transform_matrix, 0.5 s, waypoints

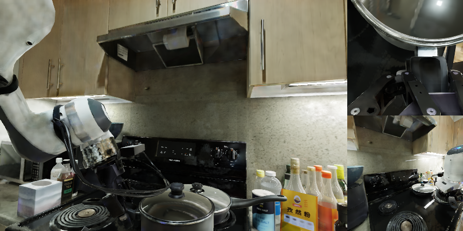R 362 -27 109, 15 -44 -89, -93 -37 3, 39. Camera -24 -300 351, 92 38 7, 38 -93 2
matrix: 0.341 -0.928 0.147 0.362 -0.820 -0.370 -0.437 -0.027 0.460 0.028 -0.887 0.109; gripper: 0.039

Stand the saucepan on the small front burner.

matrix: 0.326 -0.930 0.171 0.389 -0.824 -0.368 -0.430 -0.070 0.463 -0.001 -0.886 0.076; gripper: 0.000
